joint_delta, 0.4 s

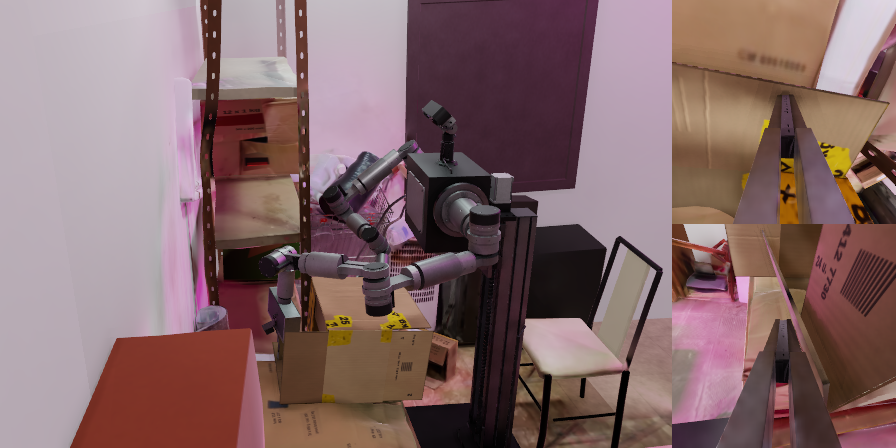R joints -35 101 -13 -90 3 34 49, 233 210 138, 20 89 -40, 97 -14 18, 0. L joints 3 67 6 -61 89 -76 128, 517 276 103, 9 -7 -99, 25 -97 9, 0. Camera 527 1773 1033, -10 -93 -34, -99 11 0

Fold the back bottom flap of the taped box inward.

R479498532502496529522500 L501502502501500499505500
